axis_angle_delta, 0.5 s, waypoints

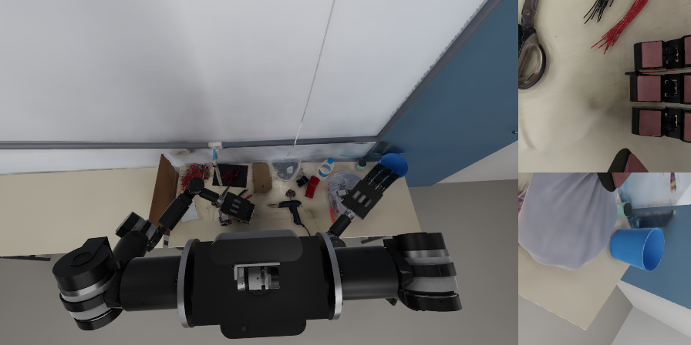R 352 -489 291, 94 -2 -35, -1 -100 0, 117, tips -37 84 167, 68 210 227, 65 238 202, 64 257 170. L 288 128 53, -85 0 -53, -37 72 59, 30, tips -21 -99 157, -32 -126 145, -38 -145 120, -38 -167 97. Camera 6 -9 1386, 39 -1 -92, -5 -100 -1

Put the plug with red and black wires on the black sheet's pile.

right middle: -0.1 0.0 0.0; ring: -0.1 0.0 0.0
left position: 5.8 -1.9 0.1; rotation: -0.03 -0.30 0.95 32.2; gripper: 3.0; thumb: -0.1 0.0 0.1; index: 0.0 0.0 0.0; middle: 0.0 0.0 0.0; ring: 0.0 0.1 0.0
